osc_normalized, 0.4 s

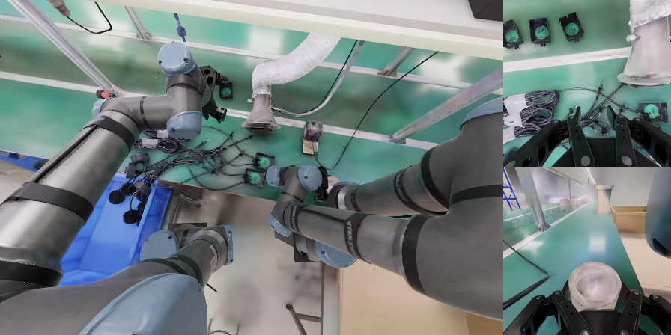R 217 -366 38, -5 -89 -45, -100 6 0, 82. L 470 134 188, 19 -6 -98, -31 -95 0, 50. Camera 72 2 769, 31 -2 -95, -3 -100 2

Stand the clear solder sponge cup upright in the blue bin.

[0.012, 0.277, 0.077, 0.000, 0.000, 0.000, 0.05, -0.097, -0.002, 0.054, 0.019, 0.037, -0.053, 0.08]
